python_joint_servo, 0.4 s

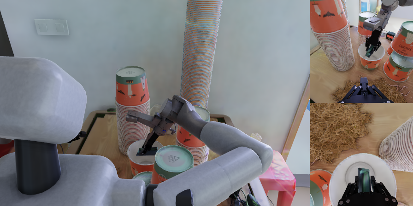R joints 83 53 -88 -94 34 37 55, 468 -140 140, 13 45 -89, 99 -15 7, 29. L joints -47 77 53 -128 -72 25 -16, 400 81 264, 43 -80 -41, -88 -47 0, 0. Camera -281 -222 810, 86 4 -50, 5 -100 1
right.servo_j([1.444, 0.921, -1.540, -1.633, 0.592, 0.643, 0.964])
right.gripper.move(0.029)
left.servo_j([-0.820, 1.350, 0.922, -2.238, -1.262, 0.430, -0.273])
left.gripper.move(0.000)

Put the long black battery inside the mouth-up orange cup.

right.servo_j([1.318, 0.885, -1.533, -1.577, 0.515, 0.555, 0.928])
right.gripper.move(0.014)
